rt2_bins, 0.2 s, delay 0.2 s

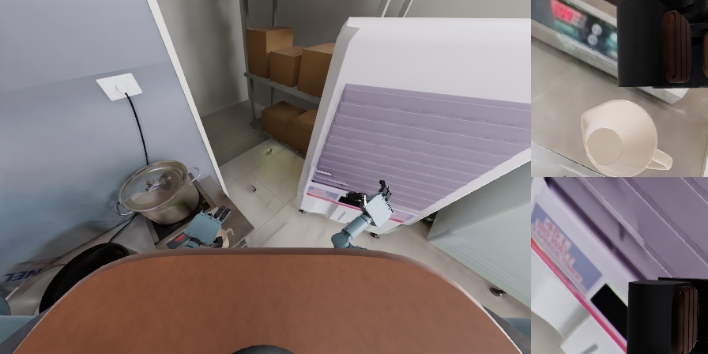R 462 -458 313, 68 20 -70, -22 97 7, 145, tips -79 -43 124, -125 -204 92, -101 -217 86, -14 -82 62, 5 -92 53. L 300 232 261, -7 29 -95, 100 8 -5, 146, tips -81 47 121, -118 210 87, -92 222 83, -12 82 61, 8 92 53. Base. Camera 63 -2 930, 64 1 -77, 0 -100 -1

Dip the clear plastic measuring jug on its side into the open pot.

0 128 128 128 128 128 128 1 128 128 128 128 128 128 128 128 128 128 128 128 128 128 128 128 128 128 128 128 128 1 128 128 128 128 128 128 128 128 128 128 128 128 128 128 128 128 128 128
